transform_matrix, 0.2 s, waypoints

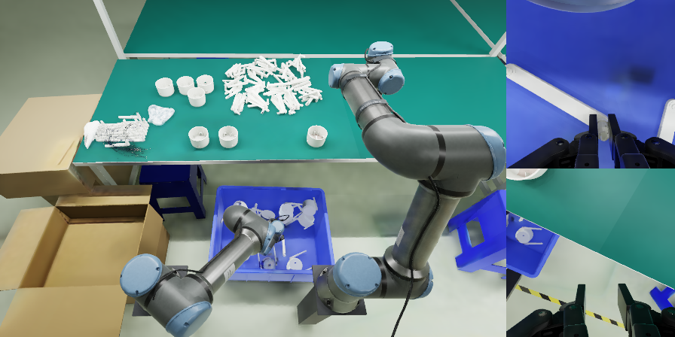R 608 -480 900, -12 -14 -98, 50 -86 6, 31. L 407 -142 37, 9 1 -100, 18 -98 0, 11. Camera -199 -3 1726, 57 -1 -82, -1 -100 1
right matrix: 0.858 0.500 -0.118 0.608 0.484 -0.864 -0.142 -0.480 -0.173 0.065 -0.983 0.900; gripper: 0.031
left matrix: 0.980 0.178 0.090 0.407 0.177 -0.984 0.013 -0.142 0.091 0.003 -0.996 0.037; gripper: 0.011

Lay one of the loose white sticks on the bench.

right gripper: 0.030
left matrix: 0.980 0.178 0.091 0.409 0.178 -0.984 0.009 -0.143 0.092 0.007 -0.996 0.040; gripper: 0.000
